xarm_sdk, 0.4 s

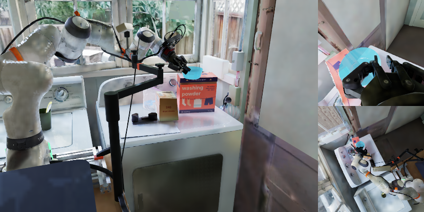R 316 -764 270, -60 -57 -56, -57 80 -21, 31. Camera -921 -194 565, 89 -30 -34, -32 -95 0
arm.set_servo_cartesian([316.2, -763.7, 269.9, -159.9, -53.2, -160.9])
arm.set_gripper_position(295)

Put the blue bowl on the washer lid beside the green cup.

arm.set_servo_cartesian([319.0, -771.3, 264.6, -157.7, -53.0, -163.5])
arm.set_gripper_position(290)
